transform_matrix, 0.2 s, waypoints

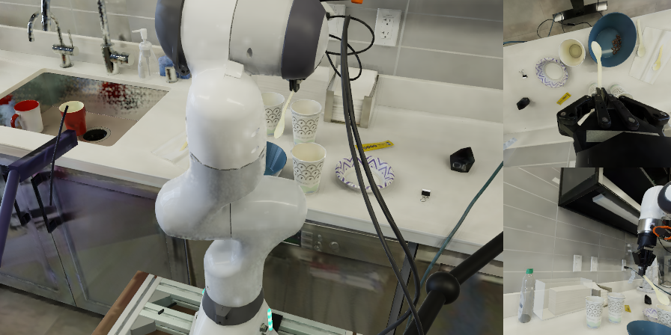R 485 19 246, 14 -3 -99, 19 98 0, 8. Camera -589 -246 790, 76 27 -58, 33 -94 -1
matrix: -0.973 0.189 0.136 0.485 0.187 0.982 -0.026 0.019 -0.138 0.000 -0.990 0.246; gripper: 0.008

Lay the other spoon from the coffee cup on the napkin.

matrix: -0.985 0.173 -0.029 0.510 0.172 0.985 0.020 0.067 0.032 0.015 -0.999 0.222; gripper: 0.000
